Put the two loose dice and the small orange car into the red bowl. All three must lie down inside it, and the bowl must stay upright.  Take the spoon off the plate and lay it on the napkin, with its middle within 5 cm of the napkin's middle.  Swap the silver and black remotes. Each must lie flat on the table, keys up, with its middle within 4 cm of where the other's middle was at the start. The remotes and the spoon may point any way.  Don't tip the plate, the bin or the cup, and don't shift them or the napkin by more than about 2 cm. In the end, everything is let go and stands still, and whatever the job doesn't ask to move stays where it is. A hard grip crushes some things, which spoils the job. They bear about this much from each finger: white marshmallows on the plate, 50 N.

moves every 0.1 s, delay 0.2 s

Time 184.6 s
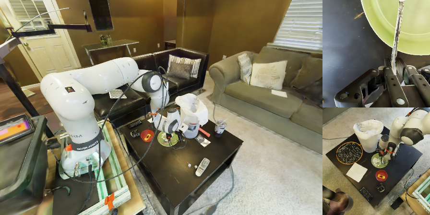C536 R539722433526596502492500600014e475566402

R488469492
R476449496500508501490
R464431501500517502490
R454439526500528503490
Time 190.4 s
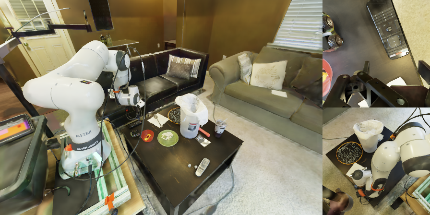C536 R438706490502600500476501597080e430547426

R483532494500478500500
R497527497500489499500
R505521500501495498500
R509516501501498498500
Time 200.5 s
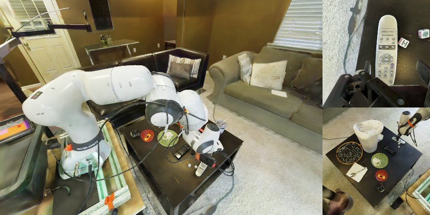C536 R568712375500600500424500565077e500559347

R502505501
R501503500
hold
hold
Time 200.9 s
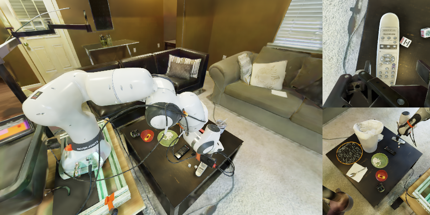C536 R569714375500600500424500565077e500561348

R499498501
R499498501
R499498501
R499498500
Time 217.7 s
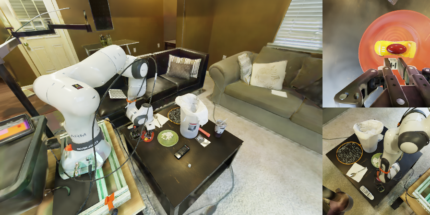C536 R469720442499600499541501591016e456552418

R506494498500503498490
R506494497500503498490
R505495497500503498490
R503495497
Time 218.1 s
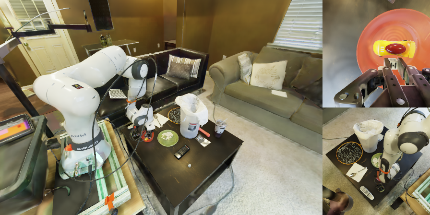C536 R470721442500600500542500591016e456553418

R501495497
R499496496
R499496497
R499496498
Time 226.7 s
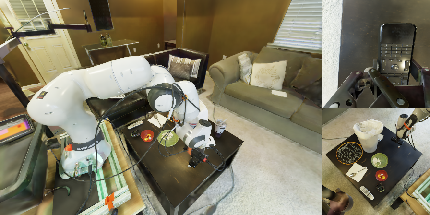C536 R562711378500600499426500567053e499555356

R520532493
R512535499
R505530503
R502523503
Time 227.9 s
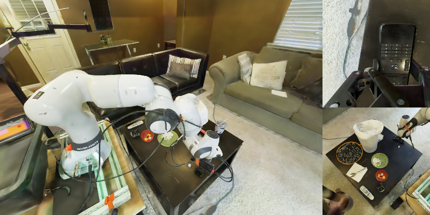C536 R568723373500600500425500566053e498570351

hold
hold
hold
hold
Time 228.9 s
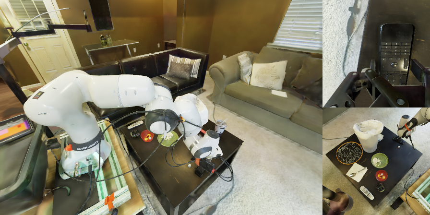C536 R569723373500600501425500566065e498569350

R446438503499491501464
R432455505499485502464
R426476505498482502472
R439496501497485501482
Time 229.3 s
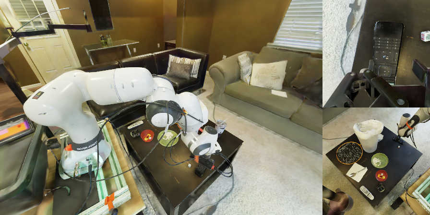C536 R565715376502600503420500560060e500560350

R454510499497489501491
R473507496498494500500
R488502495498497499500
R496498494
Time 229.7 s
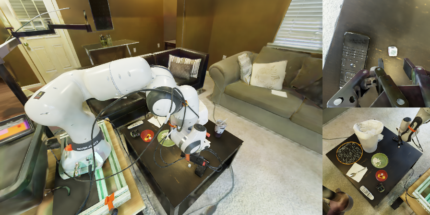C536 R547715379499600502412498547037e500552352

R499496493
R499496494
R498496494
R497496495
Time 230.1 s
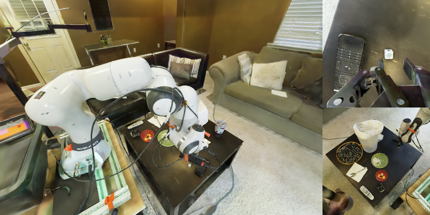C536 R547715378499600502411498546037e500553353

R497496497
R498495498
R499495499
R500496500
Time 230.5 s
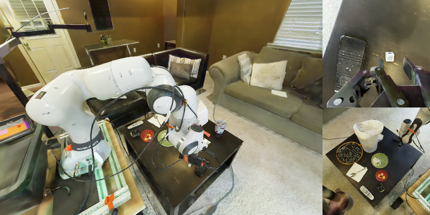C536 R546716377500600501411500545037e500552354

R500498500
hold
hold
hold
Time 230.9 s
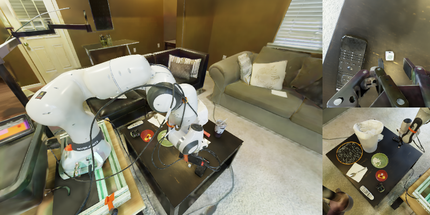C536 R546714377500600500411500546037e500551354

hold
hold
hold
R501511500
R501520500500501500500
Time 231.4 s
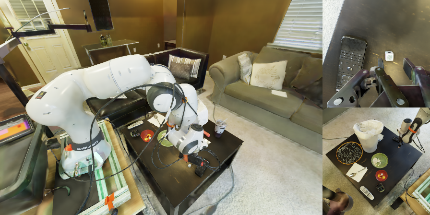C536 R546714377500600500411500547037e500551354

R502527500
R504532501
R505530501
R506527501
R506520501
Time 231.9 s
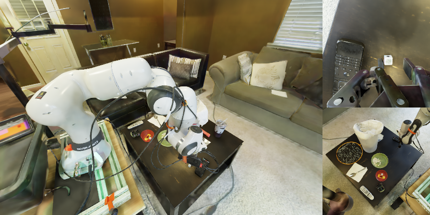C536 R545719377499600500412499548037e500555355

R507514501
R507510501
R507509501
R506508500
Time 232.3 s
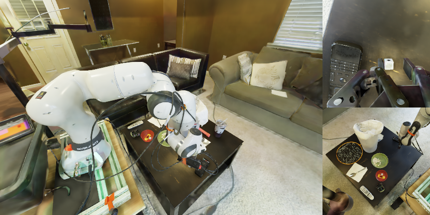C536 R545722377499600500412499548037e499558355

R505507500
R503506500500499500464
R501504500500499500464
R500502500500499500467
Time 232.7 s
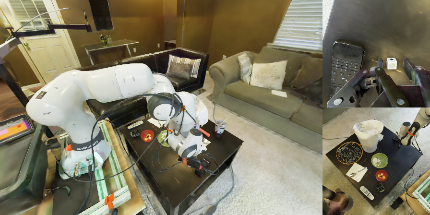C536 R546724377500600501412500548033e499560355

R500500500500499501478
R500498500500500501485
R499498500500500501485
R495484500501500500485
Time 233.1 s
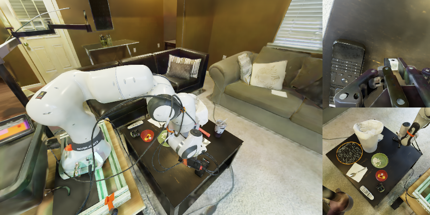C536 R547724377500600500412500547016e499561355

R491469499
R479442503501506500490
R468418507501512500490
R451421521500523501490
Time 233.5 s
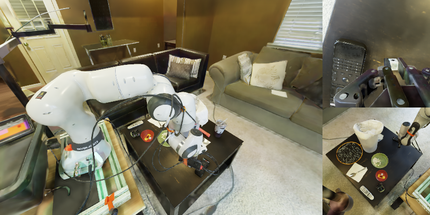C536 R547723377500600500412500547016e499558356

R436431534499531501490
R424455546499535501490
R419474552499537501490
R419486552499538500490
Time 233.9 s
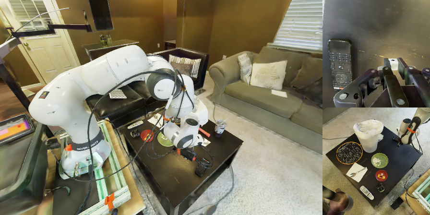C536 R537707385501600502423499564016e497542363

R422491549499539500490
R426491547499540499490
R429491547499540499490
R430491549499539499490
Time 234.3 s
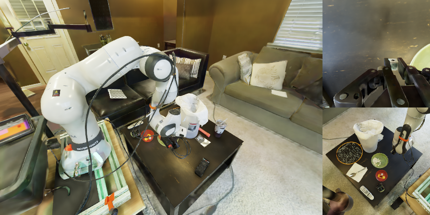C536 R511705406499600501456499590016e487537387

R429492551500539499490
R428493552500539499490
R428494552500539499490
R431495550500539499490
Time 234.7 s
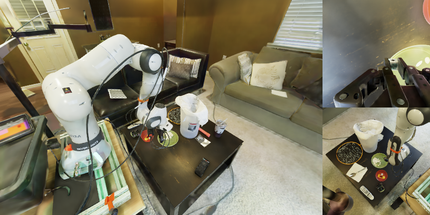C536 R489705424499600500493500600016e472537404

R434496548500538498490
R444502546500532498490
R452508543500527499490
R467522531500518499490
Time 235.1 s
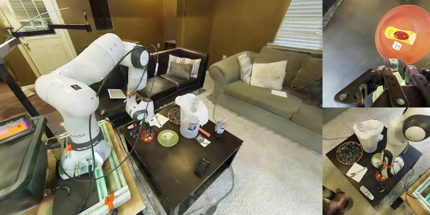C536 R467705440500600500529500596016e455537416

R481533520500511500490
R496538507500507499490
R505540499499505499490
R507532496499504499490
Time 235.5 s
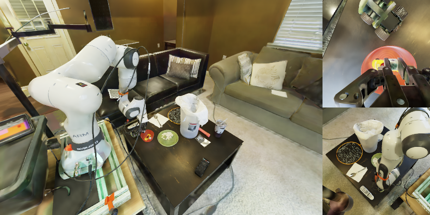C536 R456711449500600501540499592016e444543422

R504524496500503499490
R501514499
R501506500
R502501501
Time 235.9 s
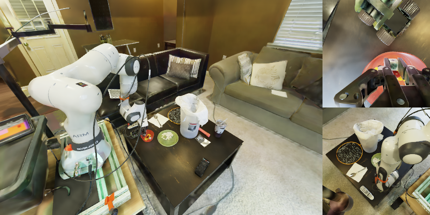C536 R456719448500600499541501591016e444551423

R502499501
R502498501
R502499500
R501499499
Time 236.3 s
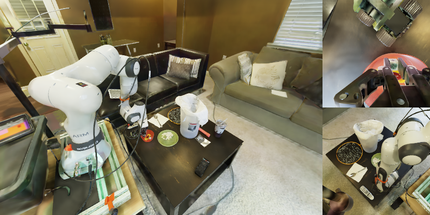C536 R456720448500600500542500591016e444552423

R501499499
hold
hold
R499499498
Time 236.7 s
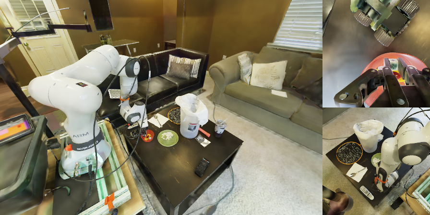C536 R457720449501600500543499590016e444552423

R499499498
R499499498
hold
hold
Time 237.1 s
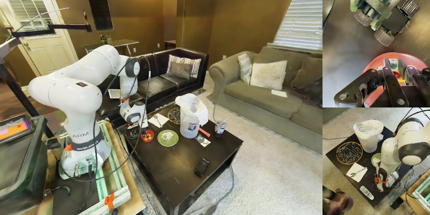C536 R457720448501600500543499590016e444552423

hold
R500498500500500501514
R500498501500500501508
R500484501500500501508
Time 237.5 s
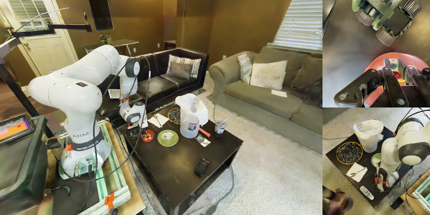C536 R457720448501600500543499590016e444552423

R500470501
R498446498500500501540
R496425495500500501540
R493418488499500501540
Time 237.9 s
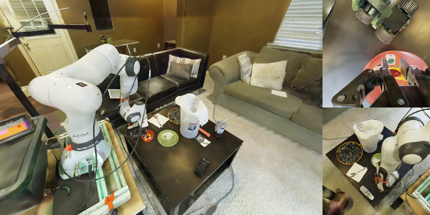C536 R457717448501600500543499590025e444549422

R490417480499501501534
R489431477499501501525
R489446477498501501516
R492465483499501501506
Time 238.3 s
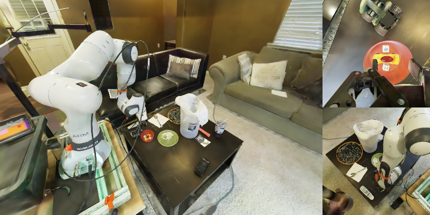C536 R457698447502600501542498591060e444532420

R495479489
R497489494
R498493497
R499495500
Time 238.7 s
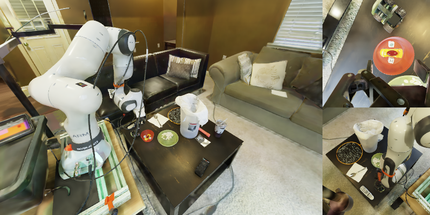C536 R455689442501600500542499591070e443521417

R499495501
R500496502
R500497501
hold
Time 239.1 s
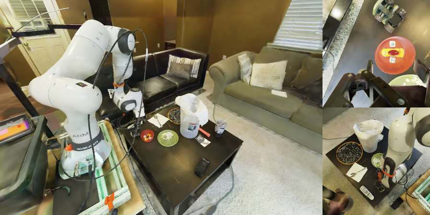C536 R454688442501600500544499590070e443520416

hold
hold
hold
hold
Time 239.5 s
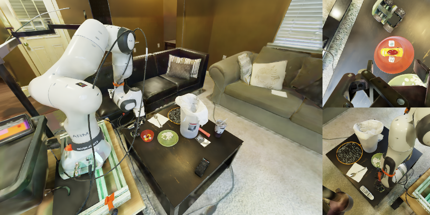C536 R455687442501600501544499590070e443519416

hold
hold
hold
hold
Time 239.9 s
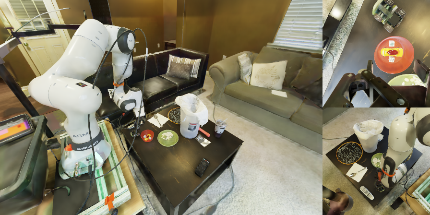C536 R455687442501600501543499590070e443519416

hold
hold
hold
hold
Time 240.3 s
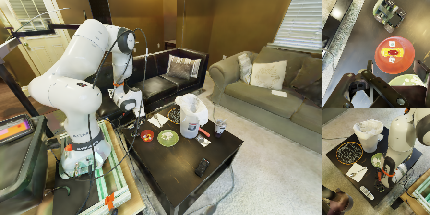C536 R454687442501600500543499590070e443519416

hold
hold
hold
hold
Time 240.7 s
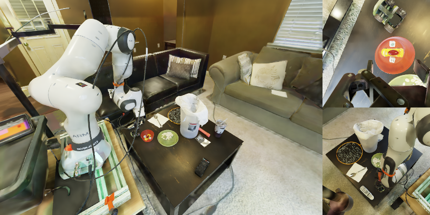C536 R454687442501600500543499590070e443519416

done
